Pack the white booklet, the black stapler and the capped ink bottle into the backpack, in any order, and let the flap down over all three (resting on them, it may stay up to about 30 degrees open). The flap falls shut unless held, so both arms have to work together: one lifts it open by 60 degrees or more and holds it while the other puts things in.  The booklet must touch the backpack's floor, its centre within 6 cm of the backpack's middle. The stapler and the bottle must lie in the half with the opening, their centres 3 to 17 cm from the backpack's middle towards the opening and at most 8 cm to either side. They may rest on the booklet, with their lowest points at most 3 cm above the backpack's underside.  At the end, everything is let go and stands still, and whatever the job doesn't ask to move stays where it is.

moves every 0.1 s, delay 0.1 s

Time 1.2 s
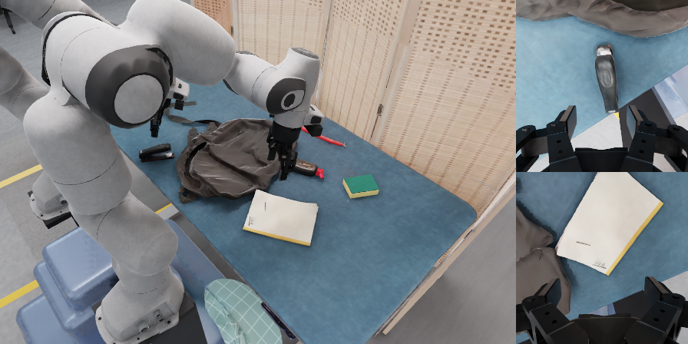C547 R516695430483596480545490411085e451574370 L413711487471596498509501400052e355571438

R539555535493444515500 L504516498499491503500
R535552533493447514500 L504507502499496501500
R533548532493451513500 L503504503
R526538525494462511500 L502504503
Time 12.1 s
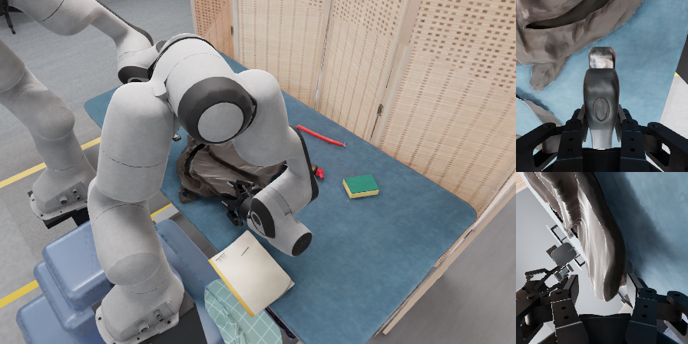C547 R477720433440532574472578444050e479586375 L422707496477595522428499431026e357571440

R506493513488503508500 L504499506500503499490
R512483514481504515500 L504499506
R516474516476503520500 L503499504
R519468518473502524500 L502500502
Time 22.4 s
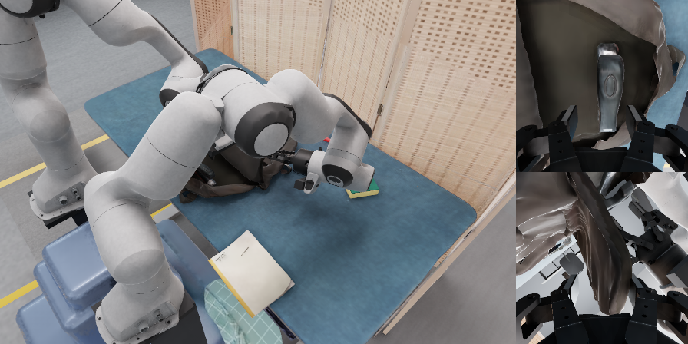C547 R505704462412511546458437434050e495609390 L455714466482598510426493433050e379575456

L475481527484500494500
L475485532477500492500
L480489526479500492500
L476487536471500490500
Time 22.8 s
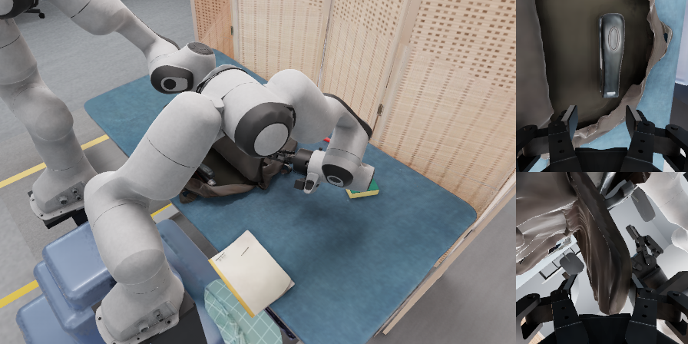C547 R505704462412511546458438434050e495609390 L449708476489599490425485436050e370572452

L480489527477500492500
L486487535468500490500
L497484542461500488500
L517486549453500485500
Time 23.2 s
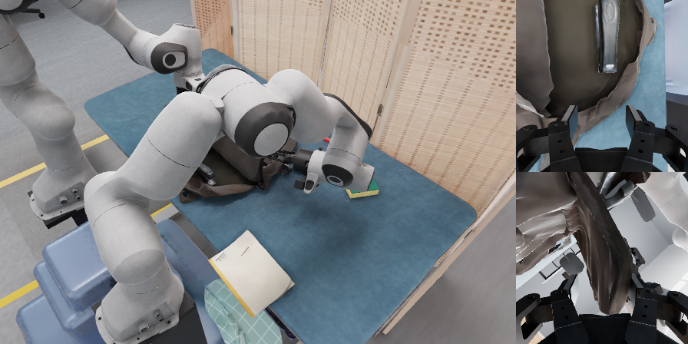C547 R505704462412511546458438434050e495609390 L441705488496593464424474441050e369573459

L535494558448499483500
L550506559447499483500
L560515555446499483500
L560522538454500485500
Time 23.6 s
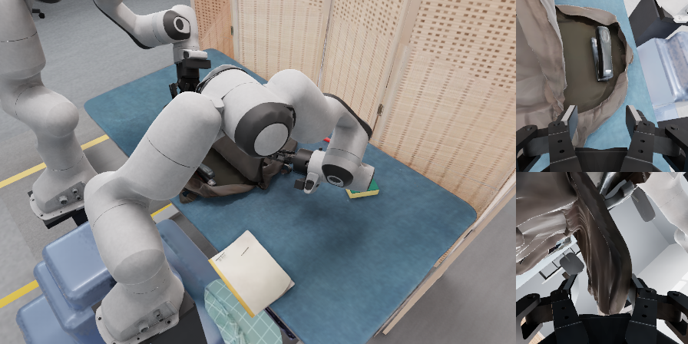C547 R505704462412511546458438434050e495609390 L446699505508568427420461455050e376582481

L557522522461500486500
L546519498473500489500
L537511480483500491500
L528503469490500493500
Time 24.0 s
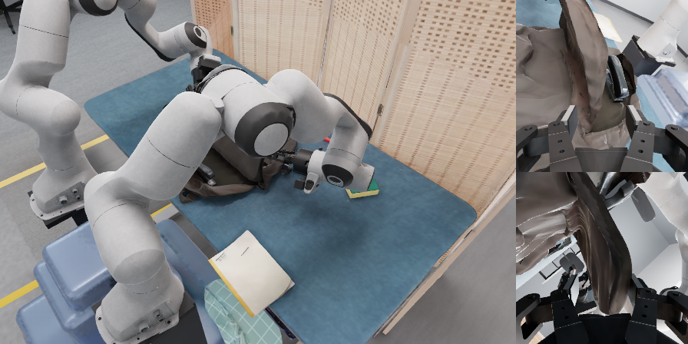C547 R505704462412511546458438434050e495609390 L457710509512542410417454467050e386600503

L521498465494499494500
L517498467497499495500
L514502467498498495500
L511502472498497495500
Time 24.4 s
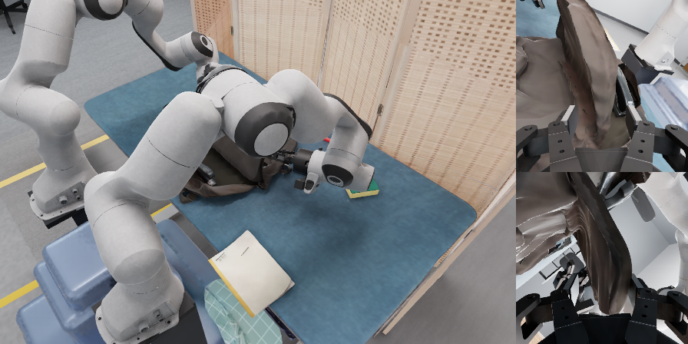C547 R505704462412511546458438434050e495609390 L460711502511539408416454471050e388603504

L510500476499497495500
L508497483499497496500
L507494488499497496500
L507493490499497496500
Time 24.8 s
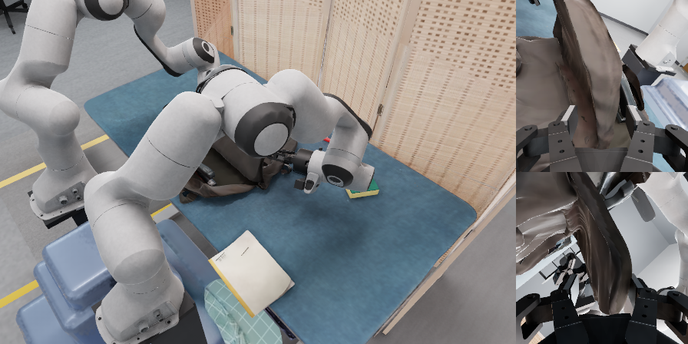C547 R505704462412511546458438434050e495609390 L461713498511538408416454471050e389603504

L508492491499497496500
L508493491499497496500
L508493491499497496500
L506494492500498496500
L503496494500499497500
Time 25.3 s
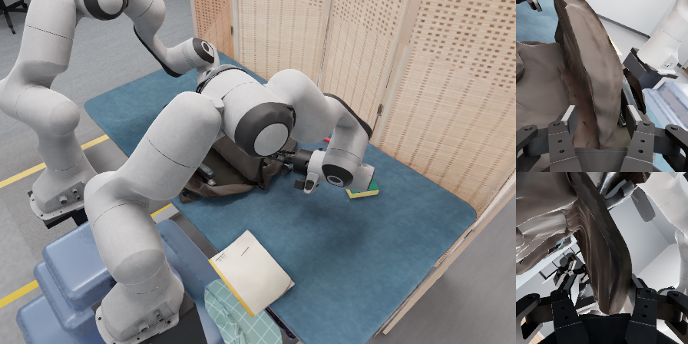C547 R505704462412511546458438434050e495609390 L462712496514537408415456470050e389602503

L501498497
hold
hold
hold
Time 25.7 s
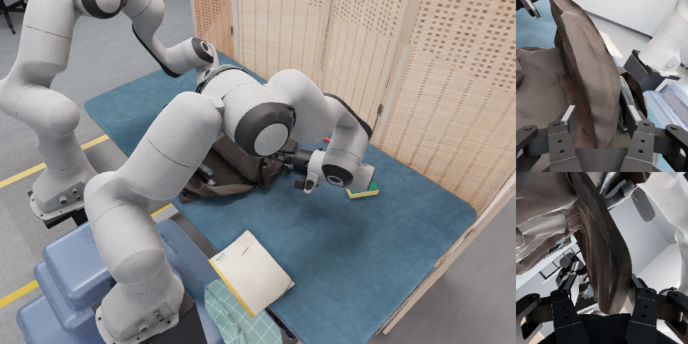C547 R505704462412511546458438434050e495609390 L463711495515537408415458469050e388601502

hold
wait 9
L501501501500500500460
L501501501500500500460
L501501500500500500460
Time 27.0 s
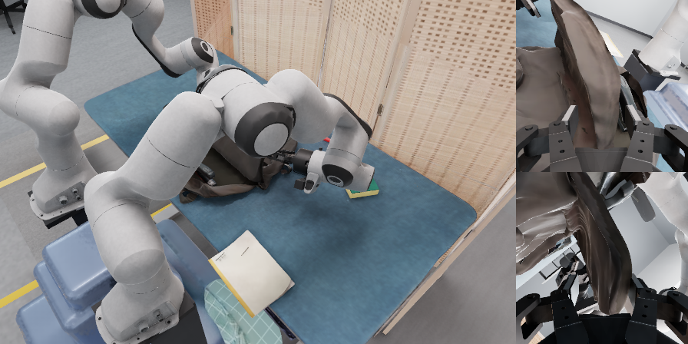C547 R505704462412511546458438434050e495609390 L463711495515537408415458469034e388601502

L501501500500500500467
L501502500500500500474
L501502500500500500475
L501502500500500500475
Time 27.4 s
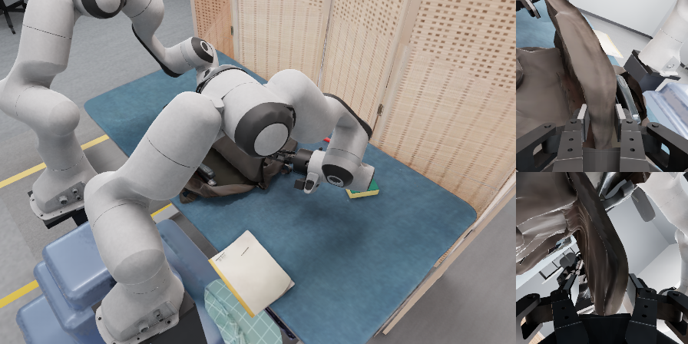C547 R505704462412511546458438434050e495609390 L462711496515537408415458469026e388601502

L501502500
L501502500
L501502500
L501502500
L501502500
hold
R501500500
R502500499
R509499495
R516498491
R522498477503500496500 L502499501499500501490
R526498464506499493500 L502496501
R520501442513498485500 L503488503497500502490
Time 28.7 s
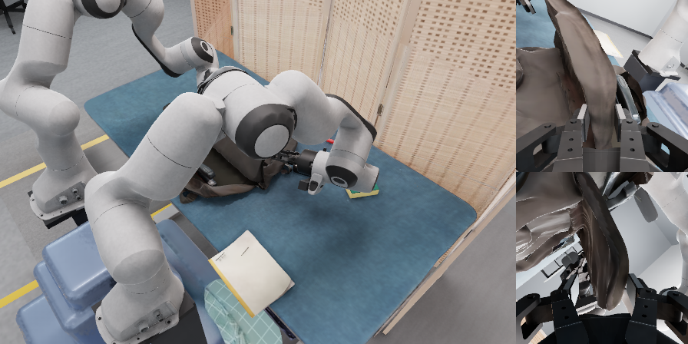C547 R510704459413513548455441433050e496609388 L462711496515537408415458469026e388601502

R512503426519496478500 L504481505496500504490
R500503412525496471500 L507470508494500505490
R489502405528497466500 L508462511493500506490
R481501402529497463500 L510457514492500507490
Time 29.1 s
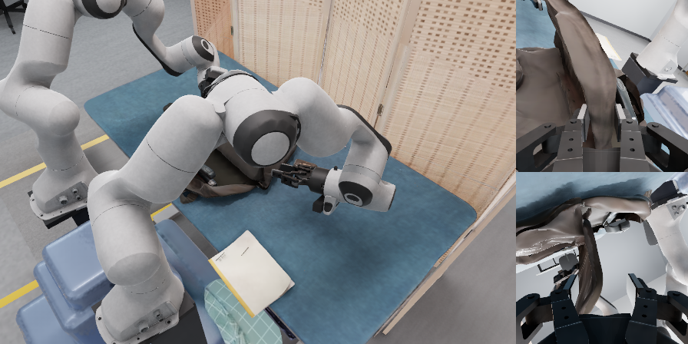C547 R517708437416522549446472421050e496604380 L463707497514534407416455471026e388601502

R476499401530498461500 L511456516492500507490
R474499401530497461500 L513457518492500507490
R474500402530497461500 L514459519491499507490
R474501403530497461500 L515463519492499507490
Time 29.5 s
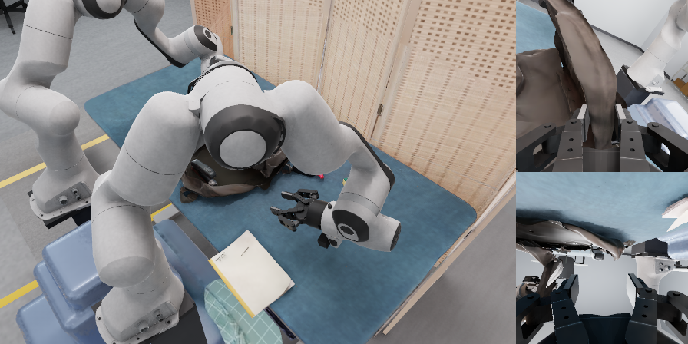C547 R514711407426536558446521418050e490594367 L466696500511529405418449474026e388602503

R475502405531497461500 L515467519492499506490
R476503406531497461500 L513473516493499505490
R478504408531497461500 L510478514495499504490
R479505409530497461500 L507483510496500503490
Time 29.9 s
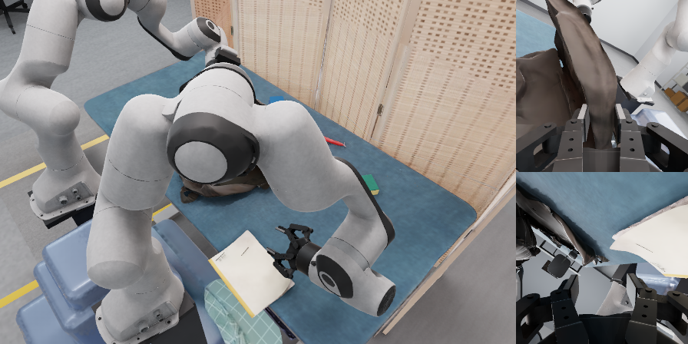C547 R511713378441540570465566433050e486588353 L469690504511524404421444477025e389605505

R480506410530496461500 L505486507497500502490
R482506416528496464500 L503488505498500502490
R483506422527495468500 L502489504
R487506440522495476500 L502489504
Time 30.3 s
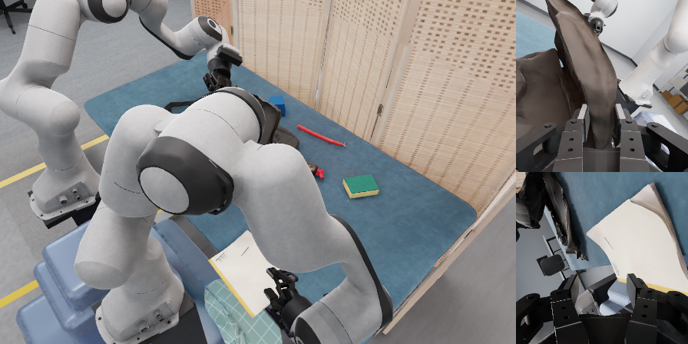C547 R507714350457539582498590457050e485589340 L470690505511523403421443477025e390606506

R492506456517495483500 L502488504
R495505476510494491500 L501489503
R496503491506494496500 L500492502
R496501499503494499500 L499496500
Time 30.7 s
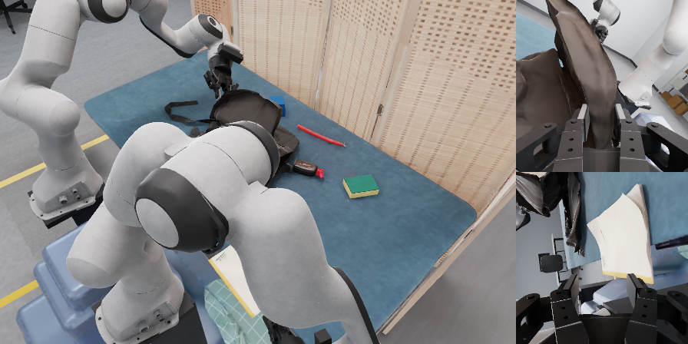C547 R506716339462534586513594469050e488594332 L471687506511523403421443477025e389606506

R495498502502495501500 L498499499
R494498501501496501500 L497500498
R493498501501496501500 L497500497
R494499500500497501500 L498499498
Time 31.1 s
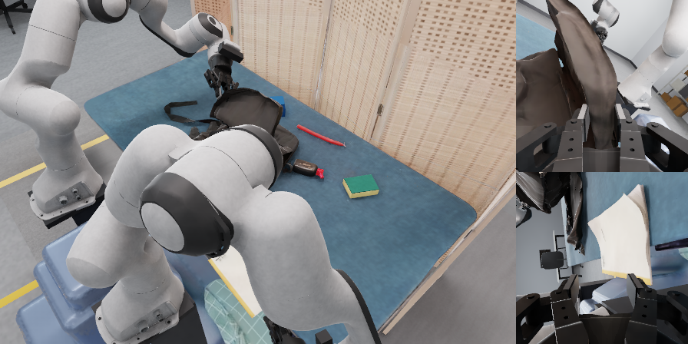C547 R506716339460533586514594470050e489595332 L471687506511523403422442478025e389606506

R496499500 L498499498
L498498498
L498499498
L498499498
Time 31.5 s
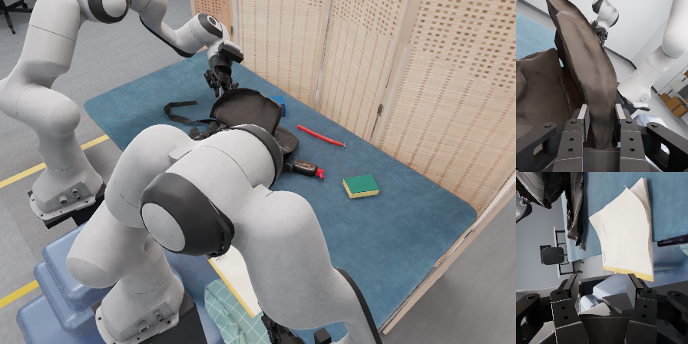C547 R505716339458532585514595471050e489595332 L471687506511522403422442478025e389606506

L498499498
L498499498
L499499498
L499499498
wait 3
R500505501500500500492
R500510501500499500492
R501524502500498500493
